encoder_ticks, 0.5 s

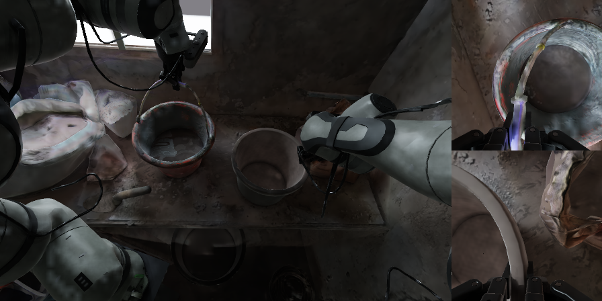R joints 19 1 -6 -139 20 150 -21, 510 -161 168, 16 20 -97, 30 -94 -14, 18. L joints -19 -10 18 -120 4 115 87, 527 310 348, 6 0 -100, -100 1 -6, 16. Camera -8 1 847, 56 14 -82, 30 -95 5
2269,2062,1984,461,2276,3756,1811,18,1834,1939,2257,680,2088,3360,3042,16

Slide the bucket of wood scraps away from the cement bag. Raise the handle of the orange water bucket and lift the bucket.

2269,2062,1984,461,2276,3756,1811,0,1844,1802,2233,567,2133,3356,2996,0
